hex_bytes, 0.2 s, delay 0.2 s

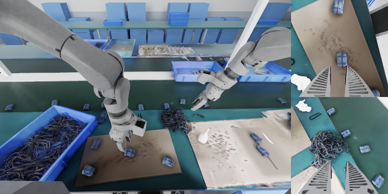R 281 484 468, -31 94 15, 44 0 90, 44. L -91 540 264, 0 100 -1, -29 -1 -96, 45. Base. Camera 596, 0 67 75, 100 0 0

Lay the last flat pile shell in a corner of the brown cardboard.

8008008008008008009E06D17257E57FB80E9169CF800800800
